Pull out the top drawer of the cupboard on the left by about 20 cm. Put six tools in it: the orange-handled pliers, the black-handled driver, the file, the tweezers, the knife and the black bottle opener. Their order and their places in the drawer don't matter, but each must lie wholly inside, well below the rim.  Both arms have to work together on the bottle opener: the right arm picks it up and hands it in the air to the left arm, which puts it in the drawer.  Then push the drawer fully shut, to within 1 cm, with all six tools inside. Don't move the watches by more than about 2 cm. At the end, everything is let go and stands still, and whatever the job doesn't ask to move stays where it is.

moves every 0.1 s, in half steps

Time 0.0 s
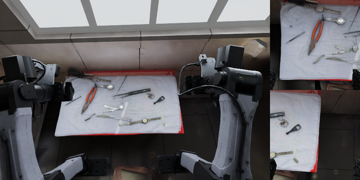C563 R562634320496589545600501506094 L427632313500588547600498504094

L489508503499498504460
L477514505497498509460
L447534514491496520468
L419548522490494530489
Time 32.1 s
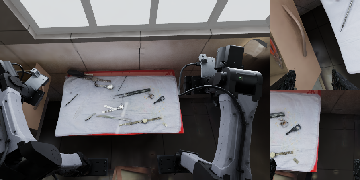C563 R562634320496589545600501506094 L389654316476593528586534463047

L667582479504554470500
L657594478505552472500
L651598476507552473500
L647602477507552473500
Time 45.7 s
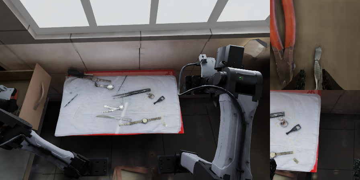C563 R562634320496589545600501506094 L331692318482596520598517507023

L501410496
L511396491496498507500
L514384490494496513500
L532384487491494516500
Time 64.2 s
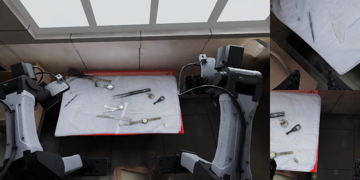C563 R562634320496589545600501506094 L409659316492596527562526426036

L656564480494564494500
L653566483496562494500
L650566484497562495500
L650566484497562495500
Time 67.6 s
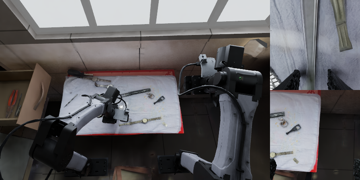C563 R562634320496589545600501506094 L470706307510599501488502401036

L500502519499504504500
L501506517
L499510515
L498510512503504503500
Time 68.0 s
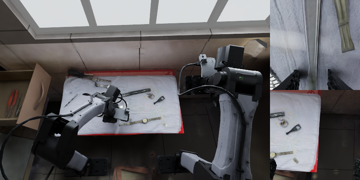C563 R562634320496589545600501506094 L470706307510600499488501401036

L498510512503504503500
L498510512
L498510512503504503500
L498510512
L498510512503504503500
L498510512503504503500
L498510512503504503500
L498510512503504503494
L498510512503504503494
L498510514504504501488
L499510515504504501488
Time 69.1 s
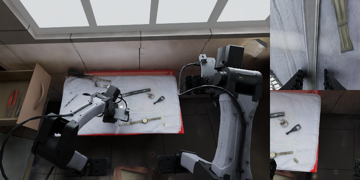C563 R562634320496589545600501506094 L470707307510599499488500401025

L498510514503504503488
L498510514503504503488
L496510513503504503490
L496510511503504503492
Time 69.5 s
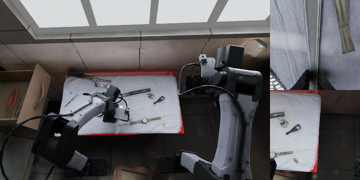C563 R562634320496589545600501506094 L470706307510599499488500401012

L496510511503504503493
L496510511503504503495
L496510511503504503495
L496510511503504503504
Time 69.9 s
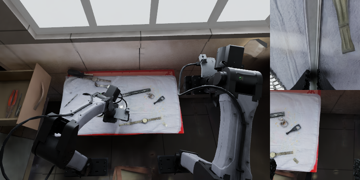C563 R562634320496589545600501506094 L470706307510599499488500401012

L496510511503504503500
L496510511503504503500
L496510511503504503500
L496510511503504503500
L496510511503504503500
L496510511503504503500
L496510511503504503500
L494488511503504503500
L494466513503504503500
L469428517504494506500
L443392519508484507500
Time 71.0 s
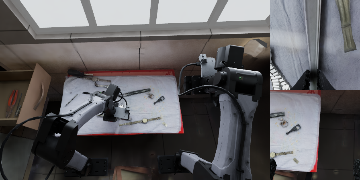C563 R562634320496589545600501506094 L470703309511599500489501401012

L399378519510468509500
L363378514510456514500
L344392507506450519500
L340400500503448522500
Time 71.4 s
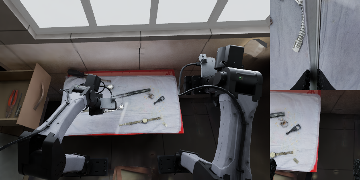C563 R562634320496589545600501506094 L452687315508599510513508401012

L343400498503448522500
L343398498506448521500
L343396498506446521500
L343396497506446521500
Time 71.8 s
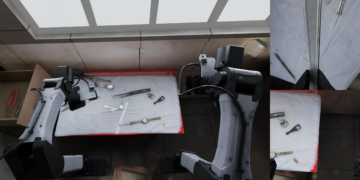C563 R562634320496589545600501506094 L428674319500599516541515410012

L346398495504446520500
L348406494502444520500
L344424493499442516500
L343434492497442516500
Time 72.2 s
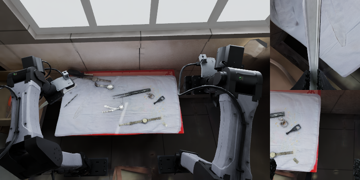C563 R562634320496589545600501506094 L405660323488597521565524427012

L338446493499440516500
L337452495501440517500
L335468496503438518500
L330476497506438519500
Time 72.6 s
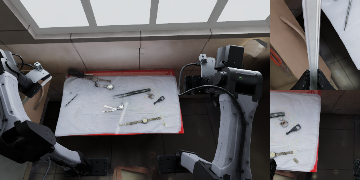C563 R562634320496589545600501506094 L379655326477595520582530451012

L328484498510438522500
L325486499513436523500
L323486507517436527500
L319486514522436530500
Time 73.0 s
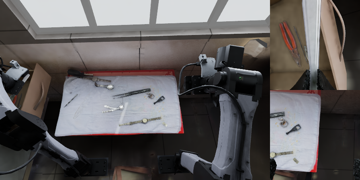C563 R562634320496589545600501506094 L355657328467593517591536479012

L330506511518442529500
L344526505515448526500
L372548500510460522500
L394562496504470518500
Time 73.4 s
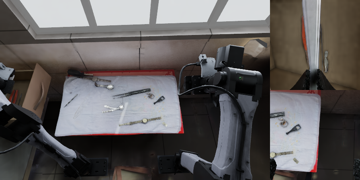C563 R562634320496589545600501506094 L336666330459590514591541501012

L418568494501478515500
L430578494498484512500
L442584491493488508500
L444584490492492506500
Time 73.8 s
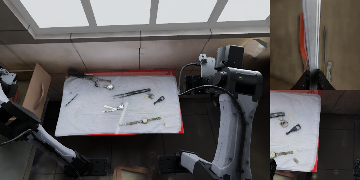C563 R562634320496589545600501506094 L330680331460591511592540505012

L451576488492492506500
L456570486491492503500
L463560486492494506500
L466552487494494506500
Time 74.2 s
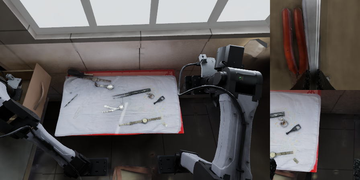C563 R562634320496589545600501506094 L328693330463593508593536505012

L468526487495496509500
L468508487496496511500
L471500486496496511500
L472500484497496509500
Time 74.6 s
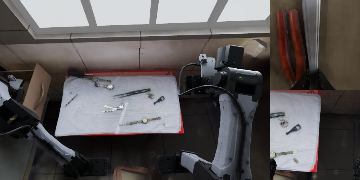C563 R562634320496589545600501506094 L328695331463593508593537505012

L474498483495496509500
L474496483495496509500
L476496484495496509500
L483498488496498507500
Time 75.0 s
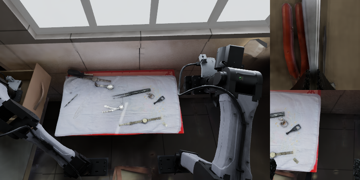C563 R562634320496589545600501506094 L325695329461592507592539506012

L489498494
hold
hold
hold
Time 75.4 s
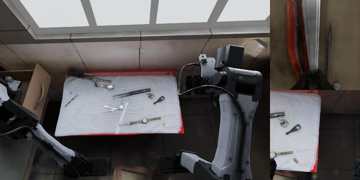C563 R562634320496589545600501506094 L324695328459591505591541506012

hold
hold
L501498503
R500500500500500500460 L501498503500500500521
R500500500500500500460 L501498503500500500521
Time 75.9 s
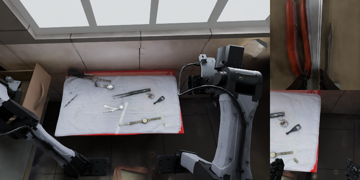C563 R562634320496589545600501506065 L324695328459591505591541506025

R500500500500500500460 L501498503500500500514
R500500500500500500478
R500500500500500500487
hold
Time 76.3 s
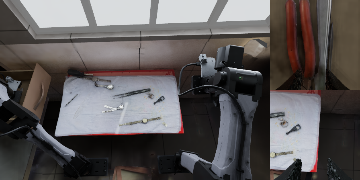C563 R562634320496589545600501506033 L324695328459591505591541506032

hold
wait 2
L503480499502500501500
L504458499
L508420501506500506500
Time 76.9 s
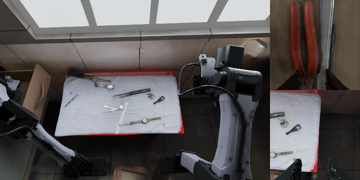C563 R562634320496589545600501506033 L323693329458591506591542506032

L513390498511500512500
L525364494510498514500
L534330494513498517500
L554312497515500513500
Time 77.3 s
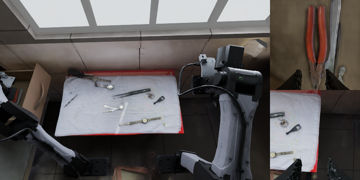C563 R562634320496589545600501506033 L325680329454588509589546507032

L570312500516502508500
L606340497518504491500
L640370491516506476500
L672414489514510458500
